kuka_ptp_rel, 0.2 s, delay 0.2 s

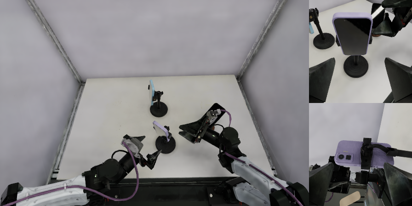R joints 17 61 16 45 -38 80, 241 -92 224, 57 82 0, 15 -10 -98, 91. L joints -72 42 22 20 -29 -3, 171 50 239, 74 -67 -3, -67 -74 5, 90. Camera -81 20 904, 57 2 -82, -1 -100 -2

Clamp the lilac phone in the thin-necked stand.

END
